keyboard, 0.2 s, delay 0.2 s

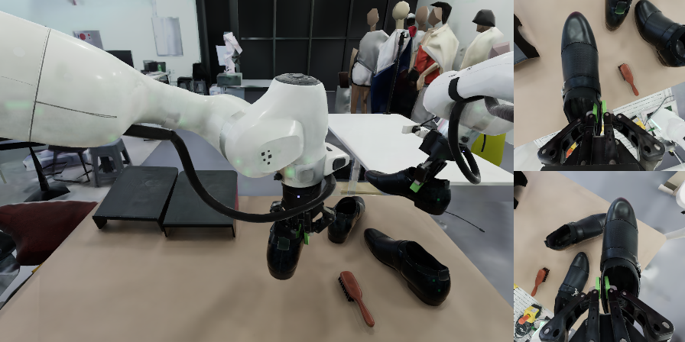R 460 413 710, -26 96 14, 81 13 58, 7. L 97 406 485, 11 98 15, 95 -6 -31, 6. Camera 591, 0 45 89, 100 1 0

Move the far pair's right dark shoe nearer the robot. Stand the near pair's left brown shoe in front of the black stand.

R> a45 r9 s10 e3 x6 L> a38 f1 s6 q3 x6
